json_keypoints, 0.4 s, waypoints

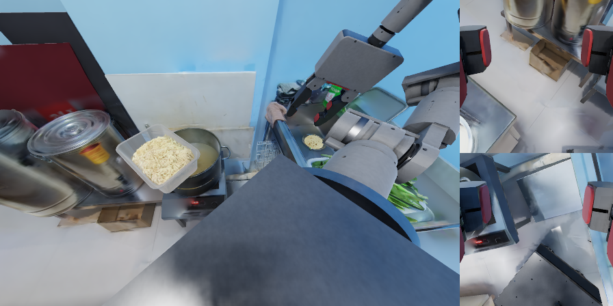R 302 -631 501, 30 -2 -95, -79 -56 -24, 106. L 333 493 608, 78 -1 -62, -2 -100 0, 106. Base. Head -42 50. Camera 122 -40 876, 48 -44 -76, -67 -74 0
{"right": {"points": [266.2, -628.5, 615.5, 351.9, -595.1, 515.9, 252.2, -666.1, 486.0]}, "left": {"points": [239.1, 494.3, 682.9, 332.0, 429.7, 608.3, 334.0, 555.7, 608.2]}, "base": [0.0, 0.0, 0.000], "head": [-0.731, 0.873]}

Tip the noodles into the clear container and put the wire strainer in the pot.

{"right": {"points": [259.7, -674.7, 551.4, 330.7, -649.6, 438.7, 220.8, -709.9, 426.4]}, "left": {"points": [239.1, 494.2, 682.9, 332.0, 429.6, 608.3, 334.0, 555.6, 608.1]}, "base": [0.1, -0.1, 0.002]}
